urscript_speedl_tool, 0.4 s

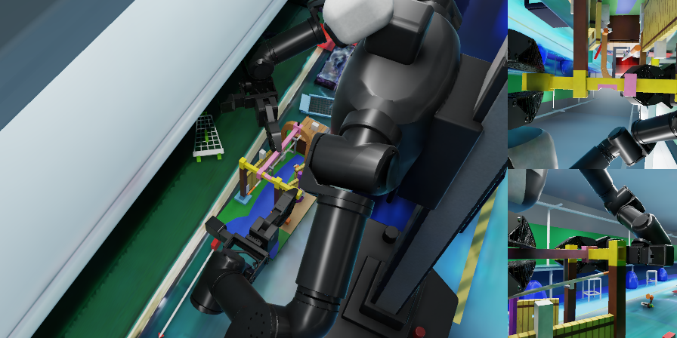R 66 1079 793, 22 -1 -98, -1 100 -1, 12. L 102 1078 653, 56 0 83, 0 -100 0, 20. Camera 1265, 0 83 56, 100 0 0

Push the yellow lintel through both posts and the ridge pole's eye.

speedl(in_tool([0.000, 0.000, 0.000, 0.00, 0.00, 0.00]), a=5) # right
rq_move(255) # right
speedl(in_tool([0.011, 0.000, -0.001, 0.00, 0.00, 0.00]), a=5) # left
rq_move(231) # left
